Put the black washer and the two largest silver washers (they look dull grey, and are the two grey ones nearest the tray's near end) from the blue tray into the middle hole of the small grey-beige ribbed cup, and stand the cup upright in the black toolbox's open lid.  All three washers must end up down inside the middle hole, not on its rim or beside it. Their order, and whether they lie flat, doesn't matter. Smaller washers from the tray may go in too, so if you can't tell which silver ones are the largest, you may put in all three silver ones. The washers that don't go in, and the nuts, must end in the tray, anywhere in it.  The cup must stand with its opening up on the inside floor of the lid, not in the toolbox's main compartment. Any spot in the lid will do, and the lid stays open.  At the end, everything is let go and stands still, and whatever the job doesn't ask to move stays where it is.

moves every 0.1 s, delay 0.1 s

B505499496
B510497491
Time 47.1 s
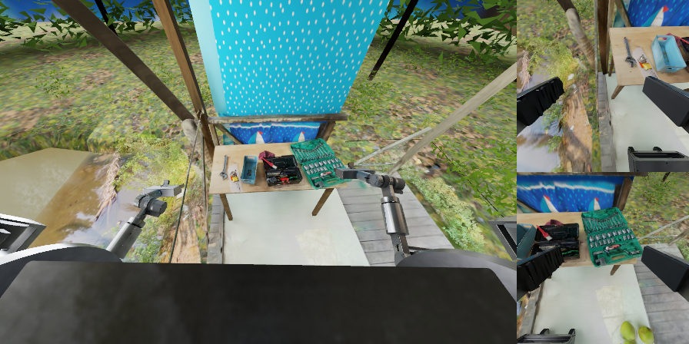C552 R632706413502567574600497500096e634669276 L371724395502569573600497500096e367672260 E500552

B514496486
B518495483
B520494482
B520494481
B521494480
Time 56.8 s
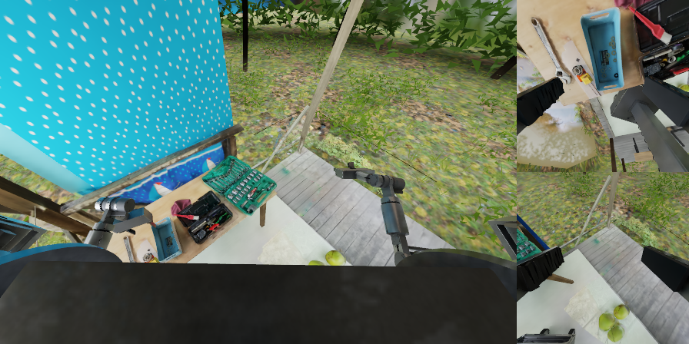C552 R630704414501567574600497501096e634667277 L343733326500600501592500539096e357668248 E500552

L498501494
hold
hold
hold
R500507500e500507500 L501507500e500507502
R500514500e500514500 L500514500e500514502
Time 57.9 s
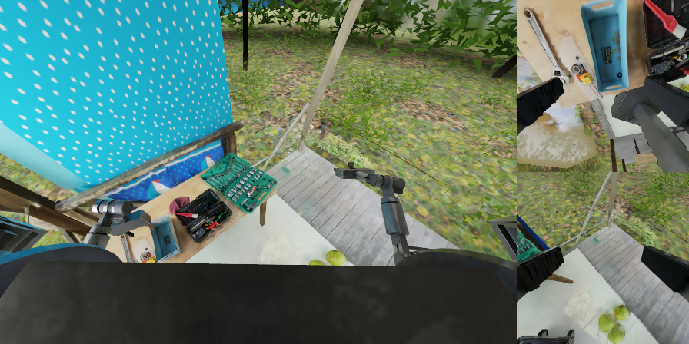C552 R628704407502567574600497499096e629667270 L338733323500600501593500537096e350668244 E500552

R500517500e500517500 L500518500e499517502
R500517500e500517500 L500517500e500518502
R500518500e500518500 L500517500e500518502
R500518500e500518500 L500518500e499518502
R500517500e500517500 L500518500e499517502
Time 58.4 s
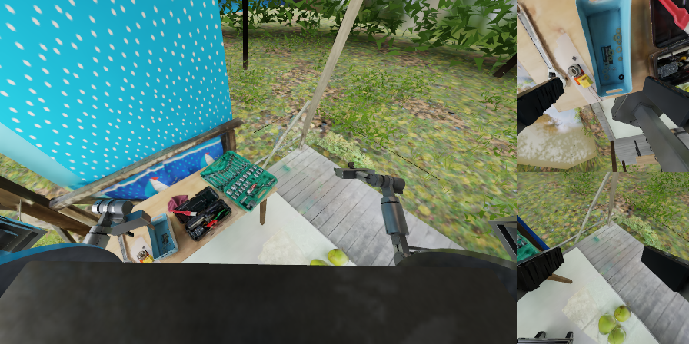C552 R629707413502567574600497500096e631669276 L340735326500600501593500538096e353670247 E500552

R500517500e500517500 L500517500e500517502
R500518500e500517500 L500517500e500517502
R500518500e500517500 L500518500e499517502
R500517500e500517500 L500518500e499518502
R500518500e500518500 L500518500e500518502
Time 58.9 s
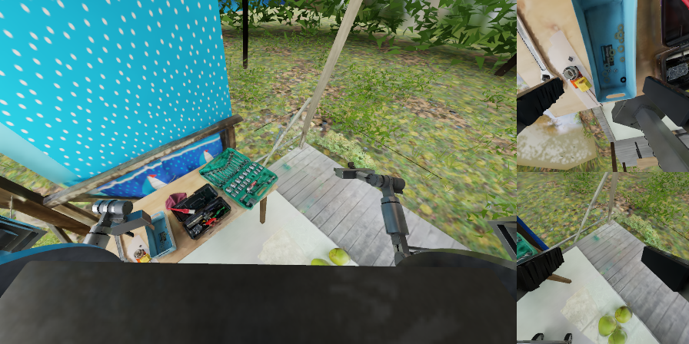C552 R632705415502567574600498500096e634668278 L343734329500600501593500537096e356668250 E500552

R500518500e500517500 L500517500e500518502
R500518500e500517500 L500517500e500517502
R500511500e500511500 L500512500e499511502
R500505500e500505500 L500506500e499506502
R500503500e500504500 L500503500e500504502
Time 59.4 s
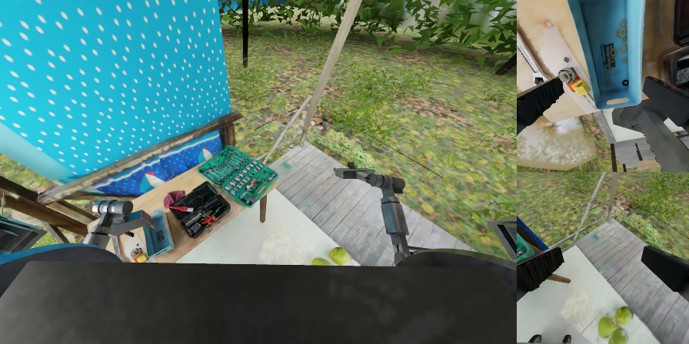C552 R635704419500567574600498502096e640667282 L348733326500600501592500539096e362667247 E500552

R500503500e500505500 L500503500e499505502
R500503500e500506500 L500502500e499506502
R500504500e500504500 L499503500e499504502
R500503500e500503500 L500503500e499503502
R500503500e500504500 L500503500e499504502
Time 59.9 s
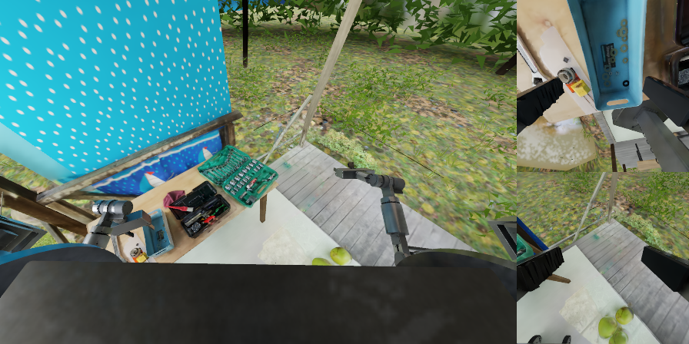C552 R635704419500567574600498502096e640666282 L348733326500600501592500539096e362667248 E500552

R500503500e500505500 L500503500e499505502
R500503500e500506500 L500503500e499506502
R500504500e500504500 L500504500e500504502
R500503500e500503500 L500503500e500504502
R500503500e500504500 L500503500e499504502
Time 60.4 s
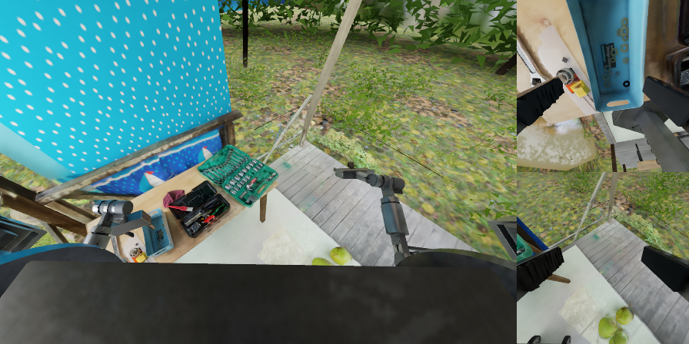C553 R634708411501567574600498501096e637670274 L346736322500600501592500538096e359671243 E500552

R500503500e501505500 L500503500e498505502
R500503500e501506500 L500503500e499506502
R501504500e500505500 L500504500e500505502
R500503500e500504500 L500503500e499504502
R500502500e500504500 Le499504502
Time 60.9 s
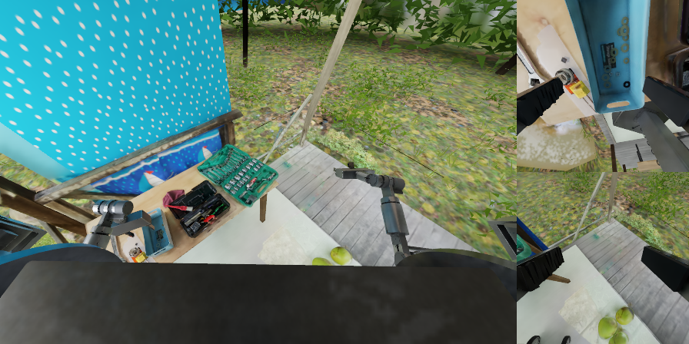C553 R634708411501567574600497501096e637670274 L346737322500600501592500538096e360671243 E500552

Re500504500 Le499504502
Re500504500 Le499504502
Re500504500 Le498504502
Re500504500 Le498504502
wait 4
L503502495499501500460
L506504491498502499460
L511509483494512498460
